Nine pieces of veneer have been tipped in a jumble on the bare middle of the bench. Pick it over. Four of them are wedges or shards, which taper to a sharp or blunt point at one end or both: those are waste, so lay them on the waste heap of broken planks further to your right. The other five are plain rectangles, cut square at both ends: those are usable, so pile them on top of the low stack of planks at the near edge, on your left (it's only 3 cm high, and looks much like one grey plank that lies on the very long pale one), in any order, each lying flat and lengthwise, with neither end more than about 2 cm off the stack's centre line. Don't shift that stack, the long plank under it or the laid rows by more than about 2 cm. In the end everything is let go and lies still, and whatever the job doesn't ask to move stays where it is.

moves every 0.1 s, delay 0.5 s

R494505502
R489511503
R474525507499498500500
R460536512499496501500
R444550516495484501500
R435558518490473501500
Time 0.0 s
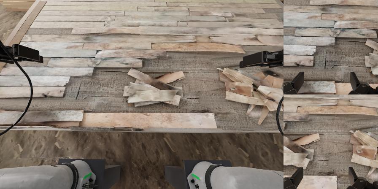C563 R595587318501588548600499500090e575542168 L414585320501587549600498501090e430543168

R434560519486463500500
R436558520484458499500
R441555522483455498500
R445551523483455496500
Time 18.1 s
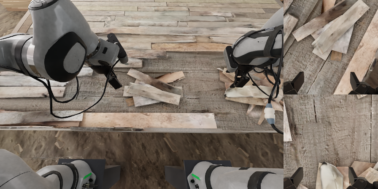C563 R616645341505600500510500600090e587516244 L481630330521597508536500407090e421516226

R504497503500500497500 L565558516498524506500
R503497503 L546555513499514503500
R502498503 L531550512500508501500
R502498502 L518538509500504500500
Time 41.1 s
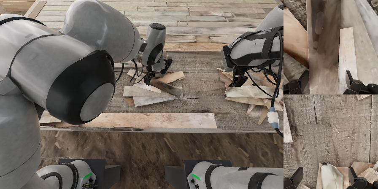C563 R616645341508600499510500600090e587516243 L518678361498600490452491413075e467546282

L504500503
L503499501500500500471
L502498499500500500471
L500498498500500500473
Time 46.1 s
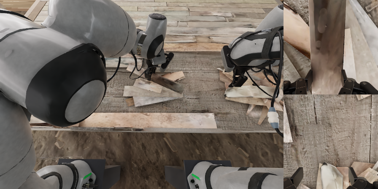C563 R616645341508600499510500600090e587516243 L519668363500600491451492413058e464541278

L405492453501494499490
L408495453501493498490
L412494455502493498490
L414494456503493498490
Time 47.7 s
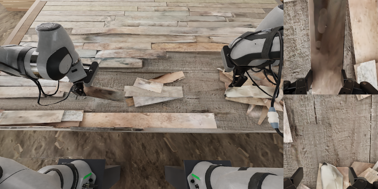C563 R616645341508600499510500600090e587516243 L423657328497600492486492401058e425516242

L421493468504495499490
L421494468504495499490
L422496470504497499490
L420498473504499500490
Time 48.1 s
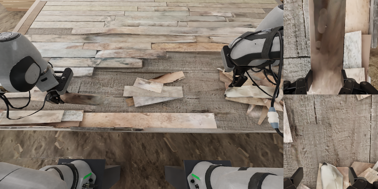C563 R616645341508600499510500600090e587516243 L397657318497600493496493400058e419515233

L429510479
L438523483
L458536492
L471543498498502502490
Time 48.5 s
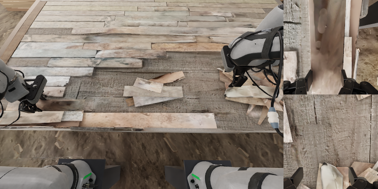C563 R616645341508600499510500600090e587516243 L373657306498600494504494400058e416516229

L482539503497502503490
L487532505496502503490
L490522506497502503490
L492513507
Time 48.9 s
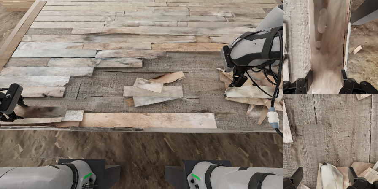C563 R616645341508600499510500600090e587516243 L355660299500600500504500400058e413516232

L493507507
L494504507
L495503506
L496503506
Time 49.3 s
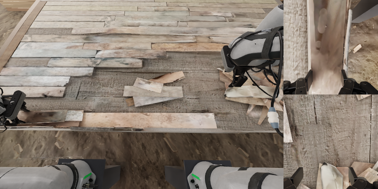C563 R616645341508600499510500600090e587516243 L352670298499600496504496400058e413518247

L496503505
L495503505
L495503505
L495503505
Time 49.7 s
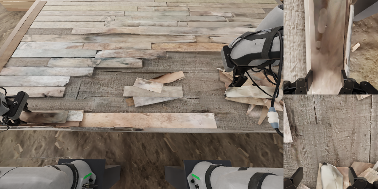C563 R616645341508600499510500600090e587516243 L352672298498600495503495400058e413519252

L495503503
L496502501
L497501500500500500532
L498500500500499500532
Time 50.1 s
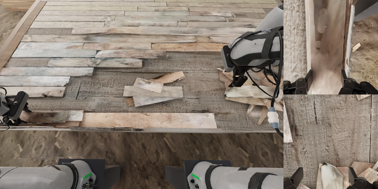C563 R616645341508600499510500600090e587516243 L352672299498600496503496400058e414519252

L499499500501499500532
L501499500501500499520
L502499500501500499506
L502499500
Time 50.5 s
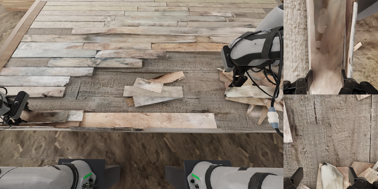C563 R616645341508600499510500600090e587516243 L351673299497600496502496400058e414520254

L502499500
L502499500
L502499500
L502499500
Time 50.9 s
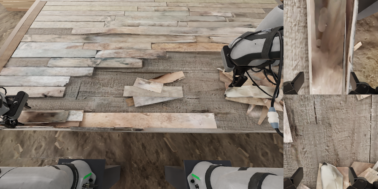C563 R616645341508600499510500600090e587516243 L350673299497600497503497400090e413520255

L502499500
L502499500
L502499500
L502499500
L502499500
L502499500
L502499500
L502499500
L502499500
L502499500
L502499500
L502499500
L502499500
L502499500
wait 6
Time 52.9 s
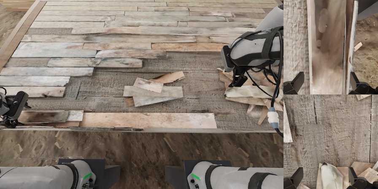C563 R616645341508600499510500600090e587516243 L351673300498600497503497400090e413520254

L499492500
L499483500
L504462501
L509444504
L535441514
L558445524502500499500
L578465530502501499500
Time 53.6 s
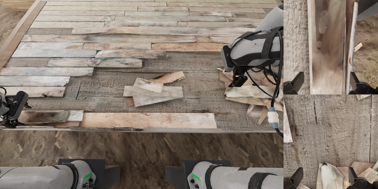C563 R616645341508600499510500600090e587516243 L351672300498600497502497400090e413519250

L589484532501503500500
L592499531499504501500
L590507529497505502500
L588508530496506501500
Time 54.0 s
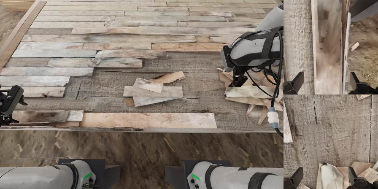C563 R616645341508600499510500600090e587516243 L357657302499600496502496400090e414516234

L588507532497505501500
L588506533497505500500
L588508533496505500500
L587511533495505500500
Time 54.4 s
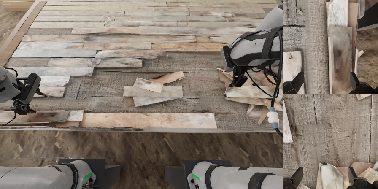C563 R616645341508600499510500600090e587516243 L385652311501600498497498400090e416516222

L585513536494505501500
L585514539494506502500
L586516541494506503500
L587517542494506503500
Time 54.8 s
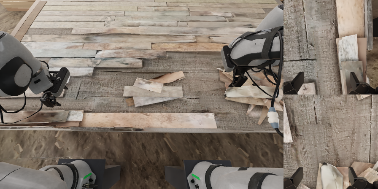C563 R616645341508600499510500600090e587516243 L412652320503600498489498401090e418515226

L588518542494505503500
L589519542495505503500
L590519542495504502500
L591520542495504502500
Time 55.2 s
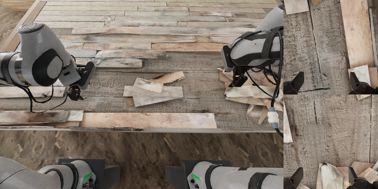C563 R616645341508600499510500600090e587516243 L439651328505600496480497402090e423515235

L592521541495504502500
L592522541496503503500
L594524541496502503500
L589531538496500503500
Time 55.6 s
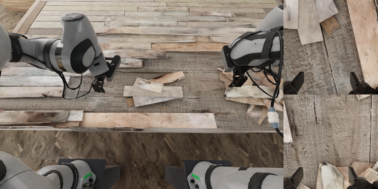C563 R616645341508600499510500600090e587516243 L465651338506600493473495404090e433517248

L583538535496499503500
L563550526497498503500
L546560519497498503500
L527558511497498503500
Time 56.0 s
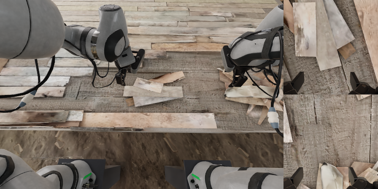C563 R616645341508600499510500600090e587516243 L491651348506599491467494406090e445523260

L515552507498498503500
L510538506500497502500
L508528505500497501500
L508521503500497501500
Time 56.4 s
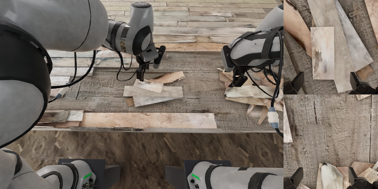C563 R616645341508600499510500600090e587516243 L511657355505599490465492407090e455531270

L508519503
L507520502
L507520502
L506520502
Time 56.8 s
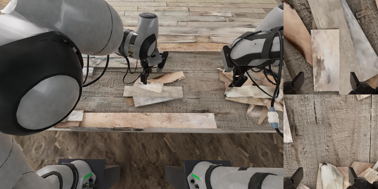C563 R616645341508600499510500600090e587516243 L513665356504599488465490407090e459536275

L506517502
L504511502
L501504502
L499498502
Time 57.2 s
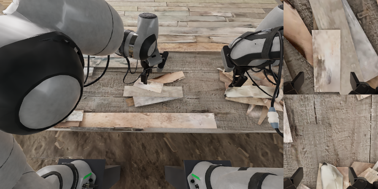C563 R616645341508600499510500600090e587516243 L514666356504599488466490406090e460537276

L497495501
L496495500
L496496498
L497496497
